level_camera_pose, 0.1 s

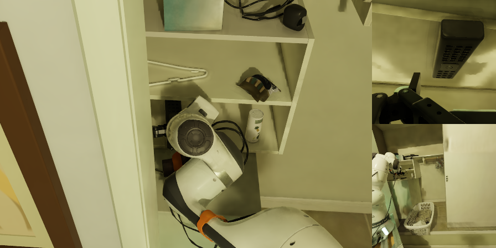R -18 763 786, -12 65 75, -99 -1 -16, 87. Camera 1658, 1 69 72, 100 -1 0
R496691446488565575401499484087

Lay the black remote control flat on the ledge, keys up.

R496691447488565575401500485087
